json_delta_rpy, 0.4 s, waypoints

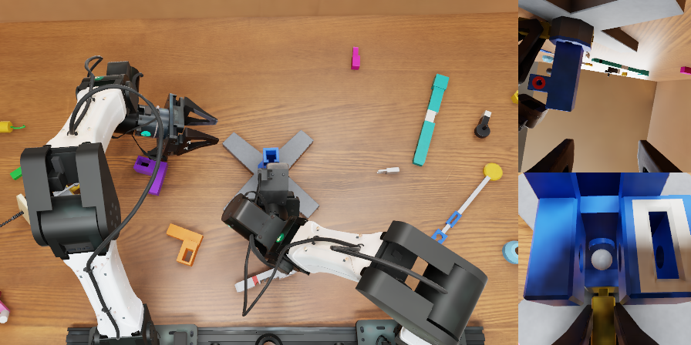R 291 3 37, 71 1 -70, 1 -100 -1, 13. L 389 119 134, 1 -92 -40, 99 8 -15, 43. Camera 21 36 913, 34 -1 -94, -2 -100 0

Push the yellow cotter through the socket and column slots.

{"right": {"position": {"x": 12.3, "y": -0.2, "z": -0.1}, "rotation": {"roll": -0.3, "pitch": -0.2, "yaw": 0.0}, "grip": 0.00}, "left": {"position": {"x": -0.1, "y": 0.0, "z": -0.1}, "rotation": {"roll": -0.1, "pitch": 0.1, "yaw": 0.0}}}
